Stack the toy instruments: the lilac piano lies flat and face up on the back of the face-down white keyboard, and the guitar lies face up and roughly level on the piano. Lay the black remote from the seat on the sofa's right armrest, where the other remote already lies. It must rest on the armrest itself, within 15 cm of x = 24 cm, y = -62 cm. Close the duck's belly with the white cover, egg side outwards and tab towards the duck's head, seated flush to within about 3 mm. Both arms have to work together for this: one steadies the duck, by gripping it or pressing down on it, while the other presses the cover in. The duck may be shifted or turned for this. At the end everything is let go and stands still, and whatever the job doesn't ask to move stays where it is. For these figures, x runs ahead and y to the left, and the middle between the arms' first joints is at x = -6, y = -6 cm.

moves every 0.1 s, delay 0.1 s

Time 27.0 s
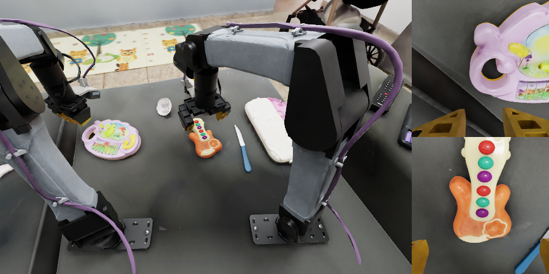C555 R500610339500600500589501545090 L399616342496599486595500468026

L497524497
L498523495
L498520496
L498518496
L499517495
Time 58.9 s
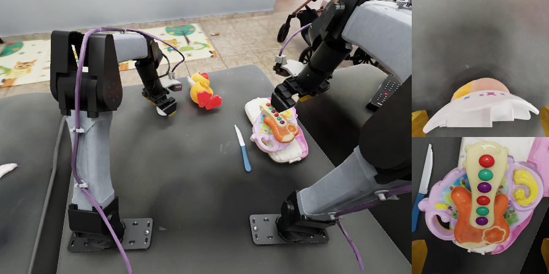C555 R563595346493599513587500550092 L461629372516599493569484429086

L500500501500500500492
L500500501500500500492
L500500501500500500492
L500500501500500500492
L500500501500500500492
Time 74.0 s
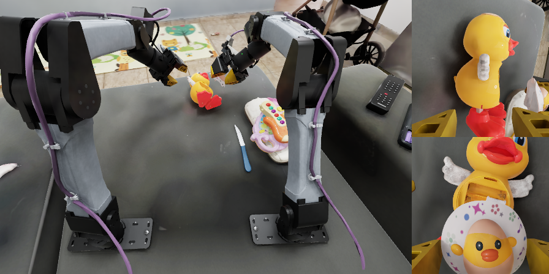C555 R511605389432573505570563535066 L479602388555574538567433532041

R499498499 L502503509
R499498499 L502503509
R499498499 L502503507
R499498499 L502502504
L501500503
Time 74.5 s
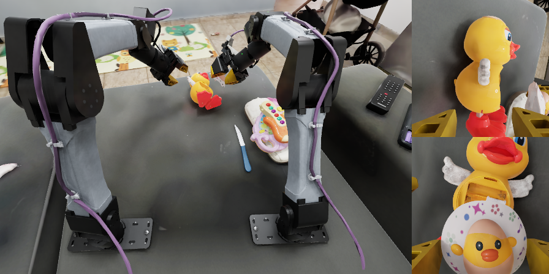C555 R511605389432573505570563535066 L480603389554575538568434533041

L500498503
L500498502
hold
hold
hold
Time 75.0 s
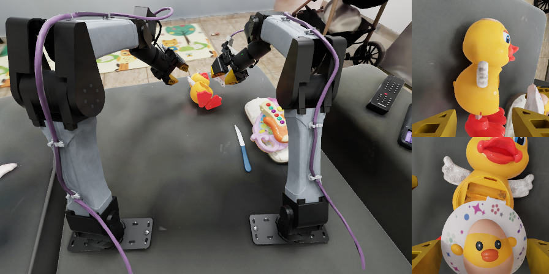C555 R511605389432573505570563535066 L480602390554575539568434533041

R489508503 L505508506
R480517506 L510514510
R475523509499500501500 L513517513
R473525510 L513513514502501500500
R481524509 L508503514504501499500
R490517509 L507500515506500499500
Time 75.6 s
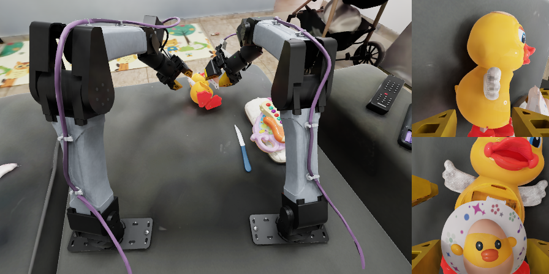C555 R504610389431573503569564534066 L484610392554577534569436535041

R497508509 L507500515506500499500
R498505508 L509504514505500499500
R498505507 L509505513504500499500
R498505507 L508504512504500499500
R498505506 L506502512505500499500
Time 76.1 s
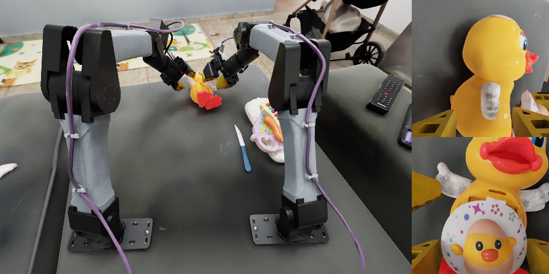C555 R504611391431572504569564534066 L486613394554576535569436534041

R499505504 L506500513505500499500
R499502502 L506500512505500499500
L506500511505500499500
L504499509504500500500
L503497508504499500500
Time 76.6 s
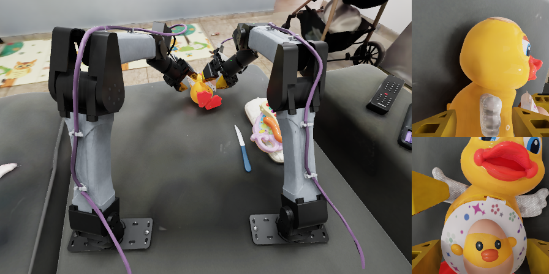C555 R504612392431572505569564534066 L488615396554576536568435534041

L502496508504499500500
L502496507504500499500
L501496507504500499500
L501496507504500499500
L501496506503500499500
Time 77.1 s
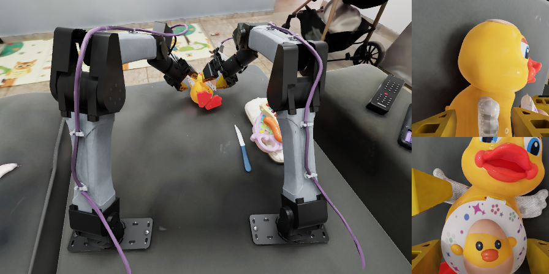C555 R504612392431572505569564534066 L488615397554576537568435533041

L501498504
L501499502
hold
hold
hold
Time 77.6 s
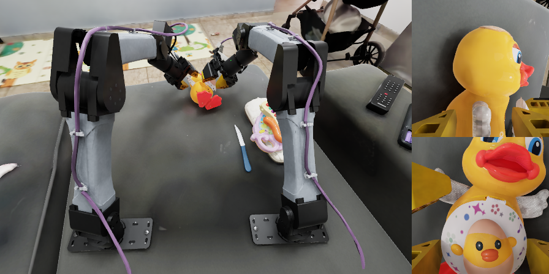C555 R503612392431572505569564534066 L488614398554574539568434532041

hold
L500501499500500500460
L500500499500500500460
L500500499500500500483
L500499499500501500488
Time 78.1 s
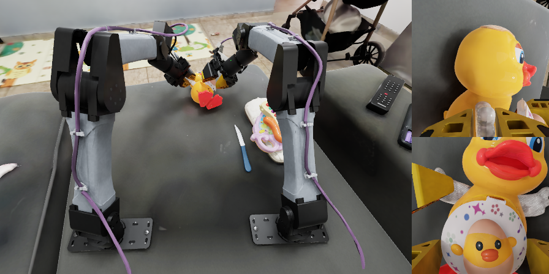C555 R503612392431572505569564534066 L488614398554575539568434532013

L500499499500501500488
L500499499500500500488
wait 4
R499503500500499500500
R497506499500498501500
R496508499500497501500
R495508499500496501500
R494506500501496502500
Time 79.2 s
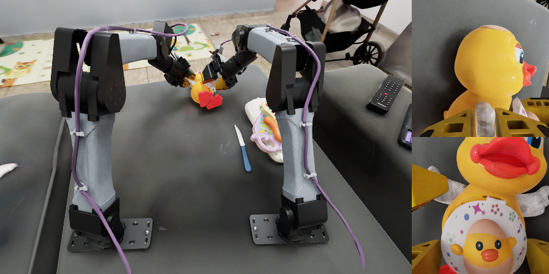C555 R503614392431572504569564535066 L488614398554575539568434532013

R496505498500497501500
R497504497
R498502497
R498502498
R499502498
R499502497
R498502497
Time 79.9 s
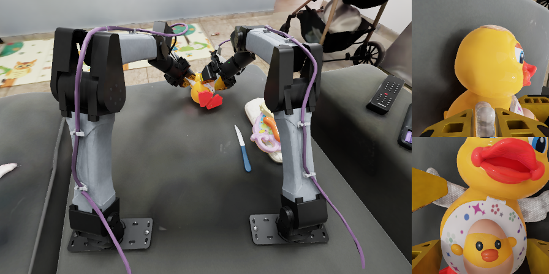C555 R502615392431572503568563536066 L488614398554575539568434532013

R499502497
R499502498
R499501498
R499501498
hold
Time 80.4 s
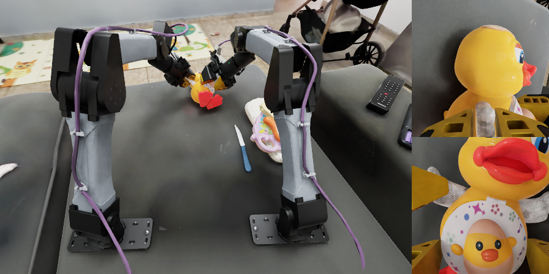C555 R502615392431572503568564537066 L488614398554575539568434532013

hold
hold
R499500500500500501514
R500500499500500501512
R500500499500500500507
hold
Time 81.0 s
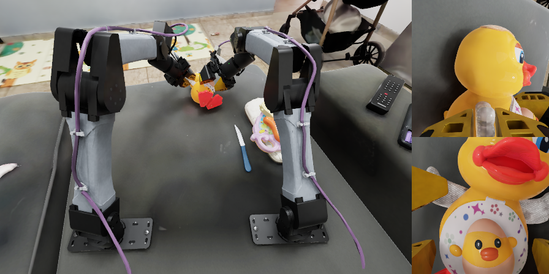C555 R502615392430571502567564537077 L488614398554575539568434532013

hold
hold
R509489501501499497500
R518478503503499493500
R517478504503499493500
R514485502502500494500
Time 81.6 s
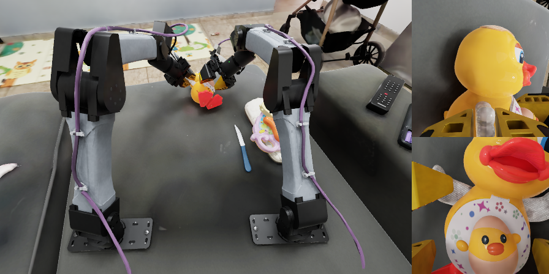C555 R502611392431572503567563540077 L488614398554575539568434532013

R514498500500501495500
R513504500499502495500
R513503502500502495500
R513503502500502495500
R511502503500502496500
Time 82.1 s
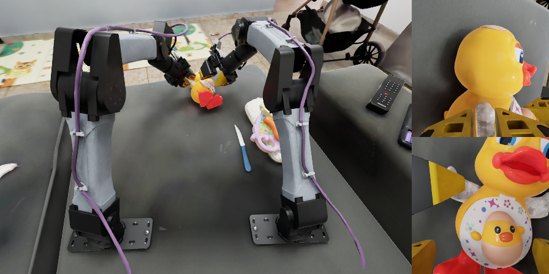C555 R503610392433574502568561540077 L488614398554575539568434532013

R508501503
R503499502
R500498502
R499498502
R498497501
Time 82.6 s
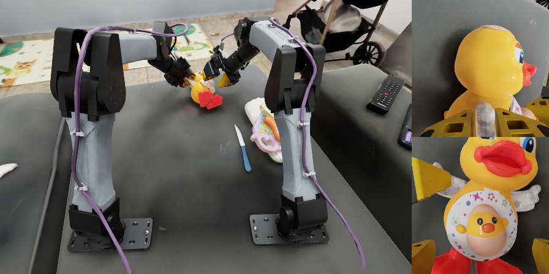C555 R506611392435576503571559539077 L488614398554575539568434532013

R498498501
hold
hold
hold
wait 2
R500500501498499500467
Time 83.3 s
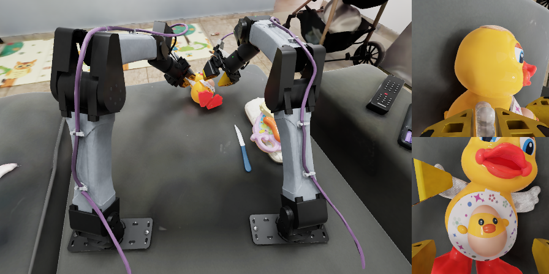C555 R506610392435576503571559539077 L488614398554575539568434532013

R501500502495499498467
R499503499495499498483
R498509491493499498500
R498512485492499498500
R497512489495500499500
